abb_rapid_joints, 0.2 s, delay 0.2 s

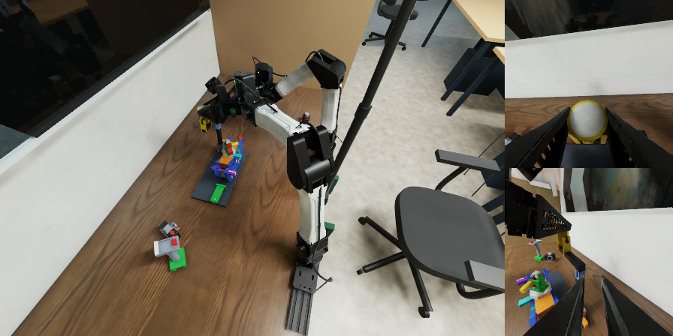R joints -13 101 53 49 -64 -5, 451 -199 250, 63 77 0, 77 -63 9, 23. L joints -44 111 98 -10 -45 -11, 474 -47 307, 96 5 -26, 2 -99 -10, 45. Camera 117 508 782, 19 -59 -79, -95 -31 0
T_ROB_R: MoveAbsJ [-13.4,101.4,53.2,49.2,-64.0,-4.7], vmax, fine, tool0;
T_ROB_R: g_MoveTo 23.1;
T_ROB_L: MoveAbsJ [-44.3,110.8,97.5,-9.6,-44.8,-10.8], vmax, fine, tool0;
T_ROB_L: g_MoveTo 45.2;

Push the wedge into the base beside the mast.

T_ROB_R: g_MoveTo 23.4;
T_ROB_L: MoveAbsJ [-44.2,109.8,96.9,-7.6,-44.7,-10.6], vmax, fine, tool0;
T_ROB_L: g_MoveTo 33.8;
